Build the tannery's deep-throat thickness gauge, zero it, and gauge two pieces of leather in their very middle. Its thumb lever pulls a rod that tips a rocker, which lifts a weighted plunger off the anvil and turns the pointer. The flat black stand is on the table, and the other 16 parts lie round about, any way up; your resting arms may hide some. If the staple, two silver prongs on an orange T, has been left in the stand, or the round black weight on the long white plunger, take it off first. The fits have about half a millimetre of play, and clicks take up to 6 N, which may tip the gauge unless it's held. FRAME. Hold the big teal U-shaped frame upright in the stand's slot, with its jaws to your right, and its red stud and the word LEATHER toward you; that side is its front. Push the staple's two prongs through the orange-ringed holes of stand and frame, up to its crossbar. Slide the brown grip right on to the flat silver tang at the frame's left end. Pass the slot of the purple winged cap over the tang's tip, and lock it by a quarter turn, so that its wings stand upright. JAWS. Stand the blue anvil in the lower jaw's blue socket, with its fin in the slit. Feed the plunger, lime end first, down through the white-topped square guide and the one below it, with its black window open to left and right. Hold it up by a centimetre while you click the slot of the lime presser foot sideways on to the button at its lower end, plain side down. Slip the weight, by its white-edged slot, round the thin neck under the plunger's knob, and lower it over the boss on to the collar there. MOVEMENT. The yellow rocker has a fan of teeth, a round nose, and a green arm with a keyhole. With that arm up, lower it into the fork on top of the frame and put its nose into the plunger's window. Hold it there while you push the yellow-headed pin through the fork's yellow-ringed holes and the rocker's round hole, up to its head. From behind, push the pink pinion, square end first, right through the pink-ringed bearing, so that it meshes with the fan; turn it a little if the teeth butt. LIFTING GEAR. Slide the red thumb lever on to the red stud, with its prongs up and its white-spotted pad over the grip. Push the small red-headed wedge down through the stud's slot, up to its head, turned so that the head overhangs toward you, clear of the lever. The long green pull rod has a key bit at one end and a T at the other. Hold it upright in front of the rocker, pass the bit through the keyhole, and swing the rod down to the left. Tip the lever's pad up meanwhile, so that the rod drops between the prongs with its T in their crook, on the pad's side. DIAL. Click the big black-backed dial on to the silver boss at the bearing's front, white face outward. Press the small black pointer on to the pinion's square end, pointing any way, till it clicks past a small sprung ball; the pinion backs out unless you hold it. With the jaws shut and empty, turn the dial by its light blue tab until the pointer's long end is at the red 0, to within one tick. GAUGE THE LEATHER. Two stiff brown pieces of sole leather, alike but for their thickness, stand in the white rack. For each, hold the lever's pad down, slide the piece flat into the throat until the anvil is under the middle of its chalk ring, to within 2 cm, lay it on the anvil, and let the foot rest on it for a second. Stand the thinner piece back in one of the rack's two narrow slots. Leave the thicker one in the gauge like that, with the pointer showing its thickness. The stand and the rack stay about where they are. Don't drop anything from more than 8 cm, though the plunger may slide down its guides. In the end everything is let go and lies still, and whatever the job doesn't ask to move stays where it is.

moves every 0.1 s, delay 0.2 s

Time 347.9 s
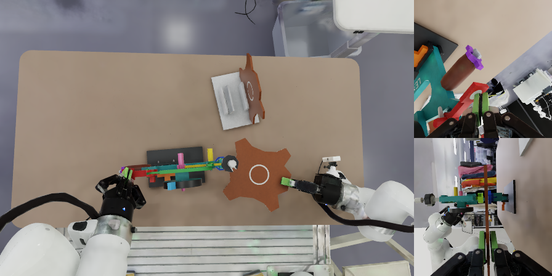C584 R570727236403500525500600500005e669646139 L458703245500576565421460546000e380617123

hold
hold
hold
hold
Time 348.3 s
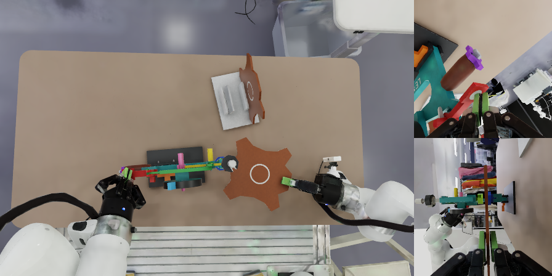C584 R571727236403499526499600500005e669647140 L458703245500576565421461546000e380617123

hold
R493499502
R487499503501500501495
R479500505
R478501506
R474500508
R470499510
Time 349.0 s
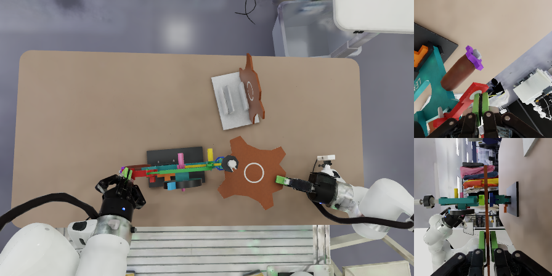C584 R564727238403498525498600501005e670649144 L458703245500576565421461546000e380617124

R466500510e506519524
R467501510e506522525
R472500510
R477500509
